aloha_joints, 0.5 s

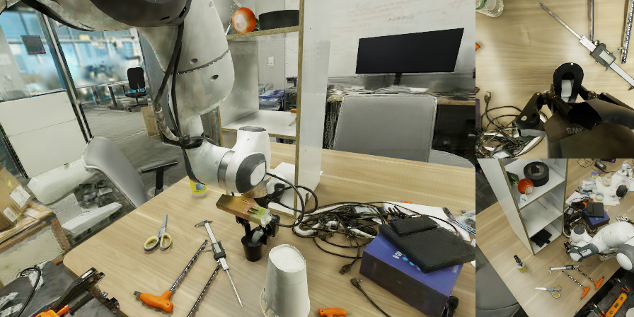R joints -10 49 5 -111 -10 160 3, 586 -42 48, -1 -1 -100, 1 100 -1, 58. Camera 118 -332 563, 74 54 -41, 56 -83 -7
[-0.180, 0.858, 0.094, -1.937, -0.171, 2.790, 0.050, 0.73]

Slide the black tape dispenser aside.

[-0.204, 0.886, 0.105, -1.912, -0.180, 2.798, 0.014, 1.00]
